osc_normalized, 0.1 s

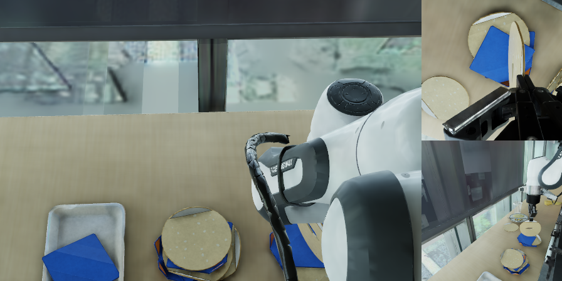R 495 8 176, 0 0 -100, -46 89 0, 3. Camera -10 190 1211, 53 0 -85, -1 -100 0

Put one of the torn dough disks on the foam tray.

[0.002, 0.018, 0.000, 0.000, 0.000, 0.000, 0.93]
